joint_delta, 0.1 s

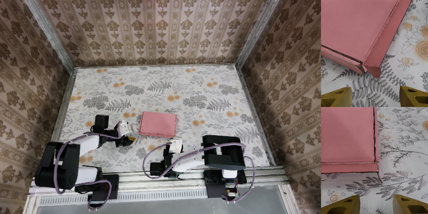R joints 85 106 46 -37 60 98, 167 -72 41, 86 -14 -50, -16 -99 0, 28. L joints -9 77 20 -1 48 50, 222 146 50, 23 -79 -57, -96 -29 1, 39. Camera -146 25 935, 52 -3 -86, -5 -100 1

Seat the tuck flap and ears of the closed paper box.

R492495493518499482499 L500500500500500500501
